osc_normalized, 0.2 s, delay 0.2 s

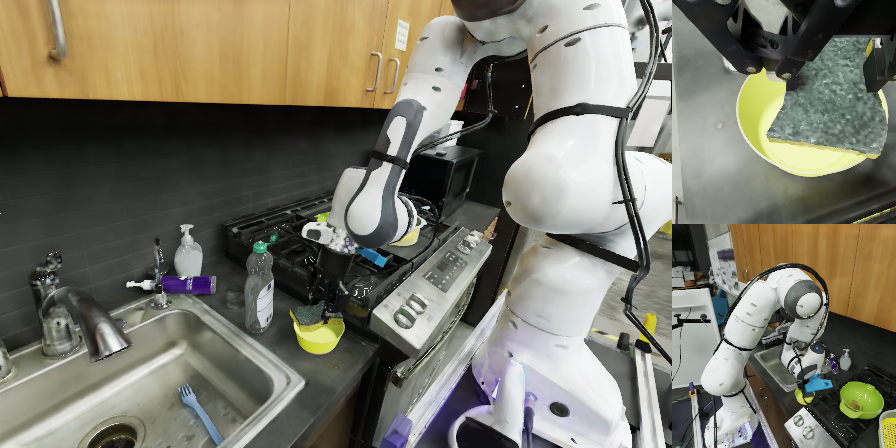R 392 61 202, 4 24 -97, 96 -26 -3, 48. Camera 12 539 687, 55 -74 -39, -77 -63 11

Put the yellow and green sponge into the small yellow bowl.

[0.002, -0.001, -0.001, 0.000, 0.000, 0.000, 0.82]
